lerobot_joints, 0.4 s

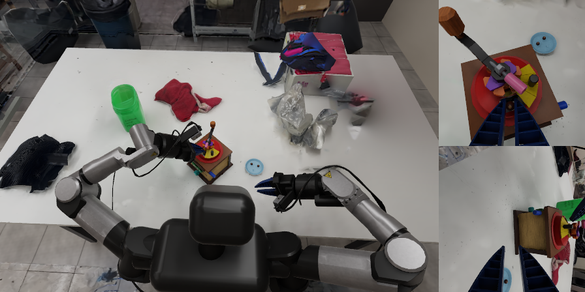R joints -66 -126 66 -131 12 -46 -66, 271 -167 157, 17 79 -59, 46 46 76, 18. L joints -76 80 -42 -116 -79 -60 -90, 421 78 179, 38 -60 -70, -85 -53 0, 10. Camera -130 -32 1051, 55 3 -83, 5 -100 0
{"right_j1.pos": -65.6, "right_j2.pos": -125.7, "right_j3.pos": 65.7, "right_j4.pos": -131.2, "right_j5.pos": 11.8, "right_j6.pos": -46.5, "right_j7.pos": -66.2, "right_grip.pos": 17, "left_j1.pos": -75.8, "left_j2.pos": 80.2, "left_j3.pos": -42.4, "left_j4.pos": -116.2, "left_j5.pos": -78.5, "left_j6.pos": -59.5, "left_j7.pos": -90.2, "left_grip.pos": 10}

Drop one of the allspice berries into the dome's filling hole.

{"right_j1.pos": -65.6, "right_j2.pos": -125.7, "right_j3.pos": 65.7, "right_j4.pos": -131.2, "right_j5.pos": 11.8, "right_j6.pos": -46.5, "right_j7.pos": -66.2, "right_grip.pos": 17, "left_j1.pos": -75.3, "left_j2.pos": 79.5, "left_j3.pos": -43.1, "left_j4.pos": -116.2, "left_j5.pos": -79.6, "left_j6.pos": -59.0, "left_j7.pos": -90.5, "left_grip.pos": 0}
